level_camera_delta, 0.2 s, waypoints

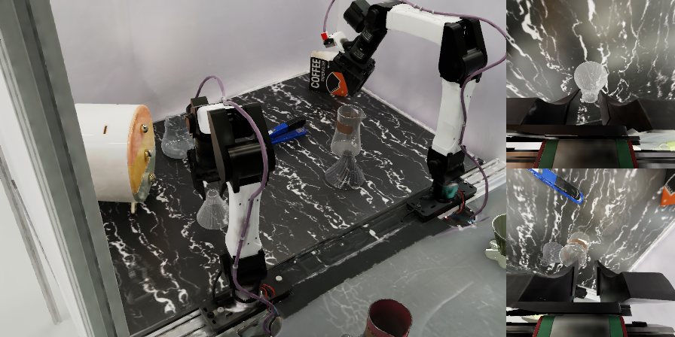R 286 752 1338, -34 91 21, 55 1 84, 33. L -101 855 1001, -6 95 30, 96 -3 26, 35. Camera 938, 0 62 79, 100 0 0

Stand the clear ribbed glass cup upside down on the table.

R505510491493501497501 L496503497498500503465
